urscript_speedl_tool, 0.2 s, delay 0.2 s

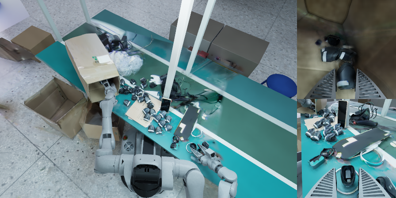R 369 1279 361, -36 60 71, 90 1 44, 55. L -338 1298 938, -22 56 80, 91 -18 37, 48. Camera 1347, 1 85 52, 100 -2 0

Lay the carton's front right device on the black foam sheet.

speedl(in_tool([0.082, 0.096, -0.136, -0.01, 0.01, 0.00]), a=5) # right
rq_move(133) # right
speedl(in_tool([-0.041, -0.030, -0.180, 0.00, 0.00, 0.00]), a=5) # left
rq_move(160) # left
